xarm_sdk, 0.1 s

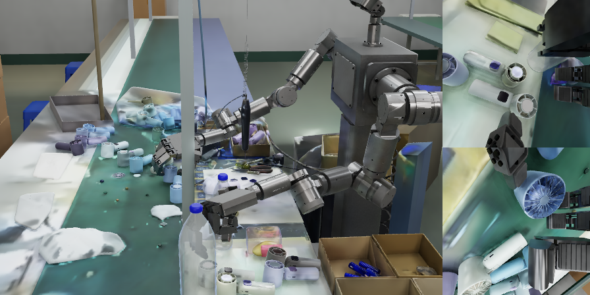R 681 -187 39, 28 -15 -95, -96 -9 -27, 45, tips -59 -64 138, -72 -121 139, -44 -130 133, -6 -90 64. L 536 510 125, -2 5 -100, 62 78 3, 69, tips -59 73 136, -71 149 129, -49 176 130, -11 105 33. Camera 598 1772 865, -5 -94 -35, -100 6 0
right.set_servo_cartesian([681.5, -186.9, 39.2, -164.0, -9.9, -87.7])
right.set_gripper_position(307)
right.move_thumb(-58.8, -64.3, 138.0)
right.move_index(-72.3, -121.1, 138.9)
right.move_middle(-43.8, -130.1, 132.9)
right.move_ring(-5.5, -90.2, 64.4)
left.set_servo_cartesian([536.1, 510.4, 125.3, 178.4, -2.7, 141.6])
left.set_gripper_position(454)
left.move_thumb(-58.8, 73.0, 135.8)
left.move_index(-70.9, 149.3, 128.6)
left.move_middle(-49.0, 175.5, 130.0)
left.move_ring(-11.0, 104.7, 32.6)

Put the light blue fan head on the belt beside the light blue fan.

right.set_servo_cartesian([681.2, -187.9, 37.0, -164.1, -10.1, -87.7])
right.set_gripper_position(301)
right.move_index(-72.7, -122.0, 139.4)
right.move_ring(-5.6, -90.1, 63.9)
left.set_servo_cartesian([535.9, 511.5, 127.6, 178.7, -2.9, 141.6])
left.set_gripper_position(473)
left.move_thumb(-59.0, 73.6, 135.5)
left.move_index(-70.8, 149.1, 128.6)
left.move_middle(-48.8, 175.2, 130.0)
left.move_ring(-11.1, 104.8, 32.2)
